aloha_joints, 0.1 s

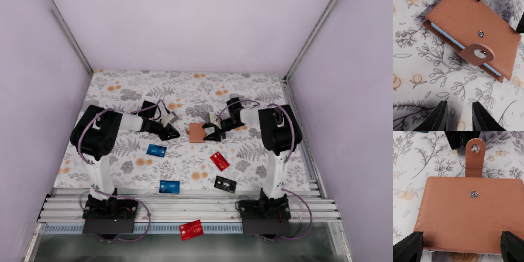R joints 15 122 68 -23 -55 -72, 347 -74 28, -7 83 -56, 100 6 -2, 64. L joints -18 116 57 -4 46 21, 342 64 19, 8 -79 -61, -79 -42 44, 22. Camera -110 4 850, 49 -4 -87, 0 -100 4
[-0.323, 2.022, 0.989, -0.064, 0.806, 0.369, 0.24, 0.261, 2.122, 1.187, -0.393, -0.965, -1.257, 0.69]

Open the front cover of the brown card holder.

[-0.377, 1.951, 0.974, -0.019, 0.799, 0.094, 0.22, 0.209, 2.074, 1.215, -0.489, -0.953, -1.294, 0.70]
